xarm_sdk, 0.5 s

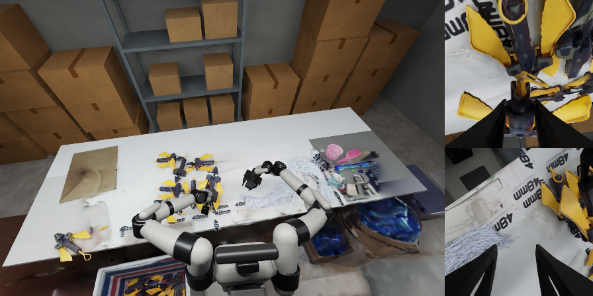R 424 -94 208, -23 44 -87, 55 80 26, 42. L 435 128 130, 52 -1 -85, 26 95 15, 31. Camera -109 60 1234, 63 -2 -77, -7 -100 -2
right.set_servo_cartesian([424.3, -94.3, 207.8, 163.2, -25.2, 152.9])
right.set_gripper_position(400)
left.set_servo_cartesian([434.8, 128.2, 129.9, 170.3, 30.0, 160.0])
left.set_gripper_position(292)

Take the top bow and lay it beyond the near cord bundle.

right.set_servo_cartesian([452.9, -66.1, 216.5, 159.5, -32.0, 148.2])
right.set_gripper_position(401)
left.set_servo_cartesian([408.1, 19.0, 158.4, 161.3, 27.0, 131.3])
left.set_gripper_position(146)
